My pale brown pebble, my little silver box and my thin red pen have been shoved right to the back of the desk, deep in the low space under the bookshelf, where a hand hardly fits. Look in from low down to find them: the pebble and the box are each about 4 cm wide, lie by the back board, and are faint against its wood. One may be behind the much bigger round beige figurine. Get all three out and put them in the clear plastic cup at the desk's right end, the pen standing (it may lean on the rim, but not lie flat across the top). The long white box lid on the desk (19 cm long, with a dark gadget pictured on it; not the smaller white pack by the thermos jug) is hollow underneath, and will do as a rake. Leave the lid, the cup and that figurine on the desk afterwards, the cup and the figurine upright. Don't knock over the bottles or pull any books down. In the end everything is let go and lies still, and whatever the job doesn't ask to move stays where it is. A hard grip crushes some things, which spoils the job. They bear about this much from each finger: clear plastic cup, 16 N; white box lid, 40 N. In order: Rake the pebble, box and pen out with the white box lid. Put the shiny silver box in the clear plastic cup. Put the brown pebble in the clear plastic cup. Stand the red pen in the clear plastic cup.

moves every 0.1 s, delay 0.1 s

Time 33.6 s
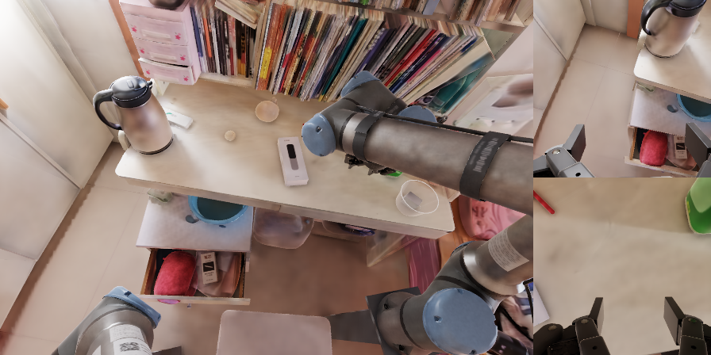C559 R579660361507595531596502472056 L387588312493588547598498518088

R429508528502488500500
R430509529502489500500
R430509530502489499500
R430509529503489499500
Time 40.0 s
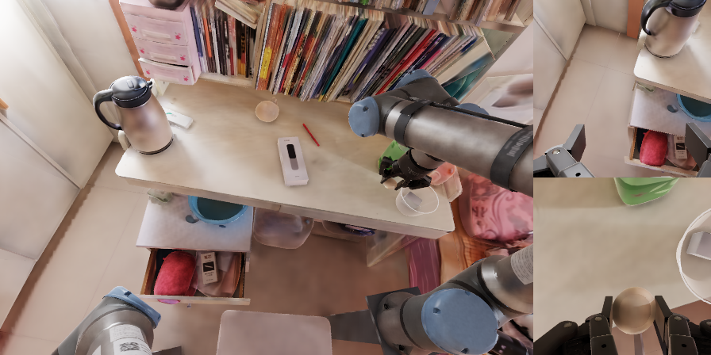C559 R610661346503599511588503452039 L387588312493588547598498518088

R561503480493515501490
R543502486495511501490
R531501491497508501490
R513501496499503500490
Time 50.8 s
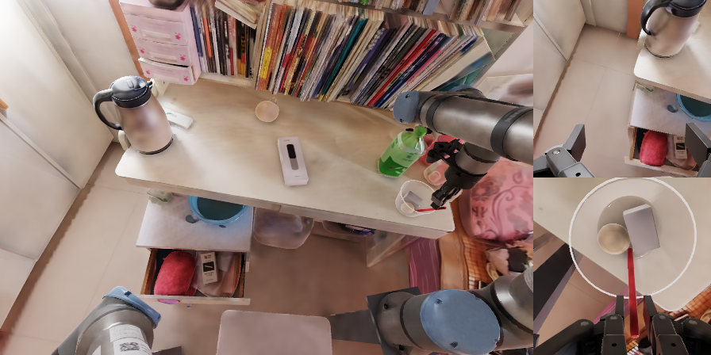C559 R643666332510598483586500551029 L387588312493588547598498518088

hold
hold
hold
R500491500500500500508
R500482500500500500508
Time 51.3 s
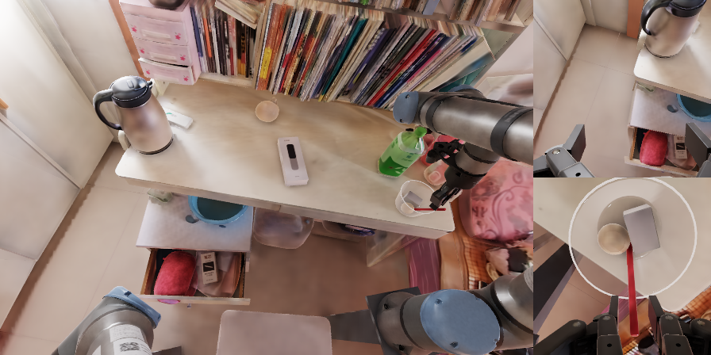C559 R643665332510598483586500551029 L387588312493588547598498518088

R500462500500500500525
R500450500500500500517
R500453500500500500524
R500465500500500500510
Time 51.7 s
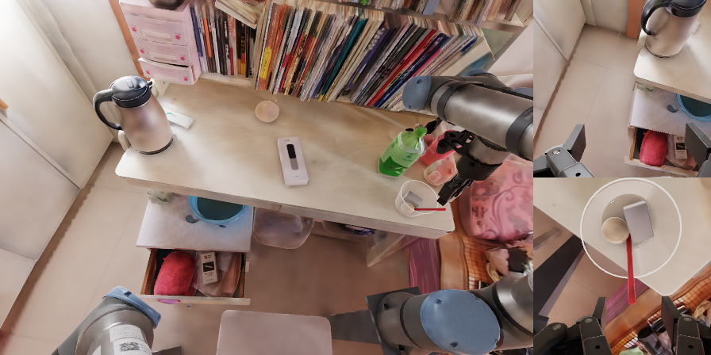C559 R643650332510598483586500551054 L387588312493588547598498518088

R500483500500500500507
R500492501
hold
hold
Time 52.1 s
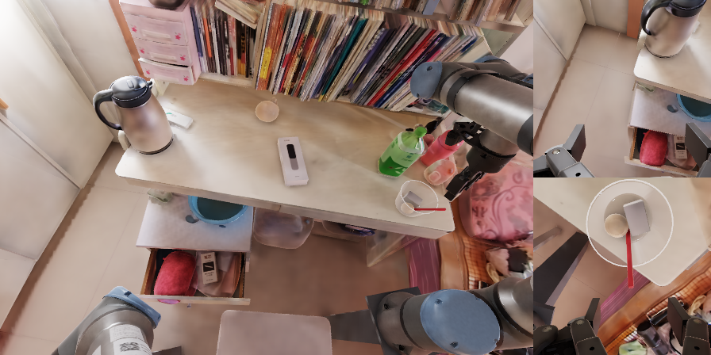C559 R643646332510598482586500551062 L387588312493588547598498518088

hold
hold
hold
hold
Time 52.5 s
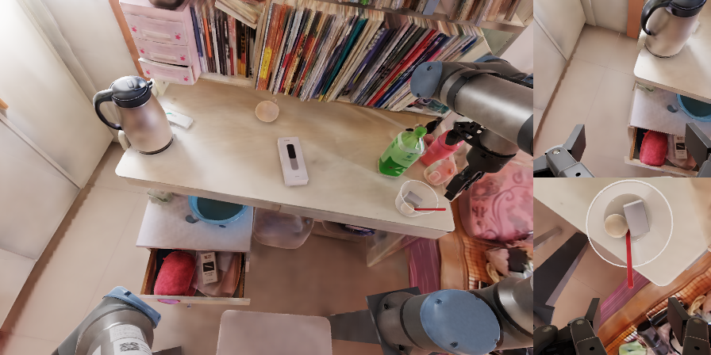C559 R643646332510598483586500551062 L387588312493588547598498518088

hold
hold
hold
hold
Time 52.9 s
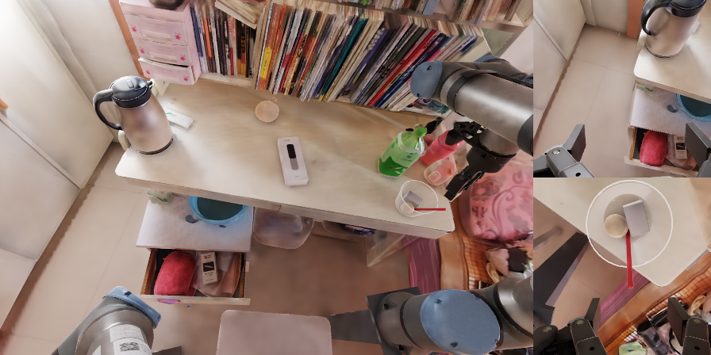C559 R643646332510598483586500551062 L387588312493588547598498518088

hold
hold
hold
hold
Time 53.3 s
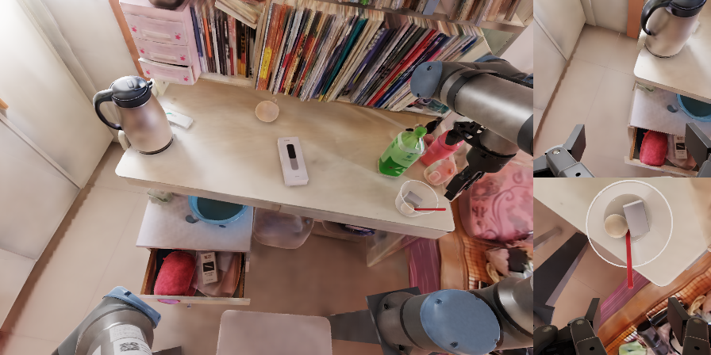C559 R643646332510598483586500551062 L387588312493588547598498518088

done
